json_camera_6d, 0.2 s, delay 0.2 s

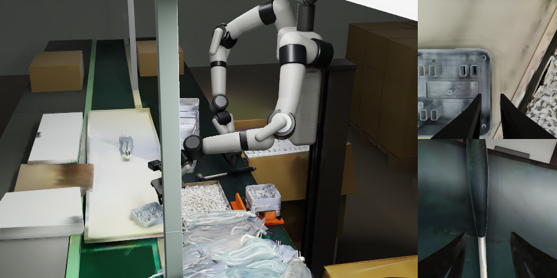R 93 97 2099, 15 89 42, 39 34 -86, 44. L -155 212 1777, -24 72 65, 81 -22 54, 19. Camera 944, 0 -93 -38
{"right": {"position": [0.093, 0.097, 2.099], "rotation": [0.909, -0.294, 0.297, 0.390, 0.341, -0.855], "gripper": 0.044}, "left": {"position": [-0.155, 0.212, 1.777], "rotation": [-0.534, -0.654, 0.535, 0.811, -0.219, 0.542], "gripper": 0.019}}

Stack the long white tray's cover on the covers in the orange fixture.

{"right": {"position": [0.094, 0.099, 2.104], "rotation": [0.902, -0.304, 0.305, 0.403, 0.344, -0.848], "gripper": 0.045}, "left": {"position": [-0.155, 0.212, 1.777], "rotation": [-0.532, -0.655, 0.536, 0.813, -0.218, 0.541], "gripper": 0.020}}
